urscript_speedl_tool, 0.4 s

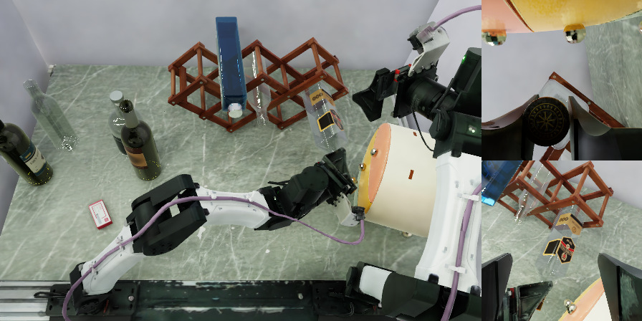R 286 561 506, -45 32 83, 88 1 47, 87. L 265 782 478, 79 16 59, -16 99 -7, 28. Camera 949, 3 86 51, 100 -3 0

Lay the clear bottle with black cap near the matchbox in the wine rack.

speedl(in_tool([0.000, 0.000, 0.000, 0.00, 0.00, 0.00]), a=5) # right
rq_move(0) # right
speedl(in_tool([-0.066, -0.009, 0.020, 0.02, 0.14, 0.00]), a=5) # left
rq_move(255) # left
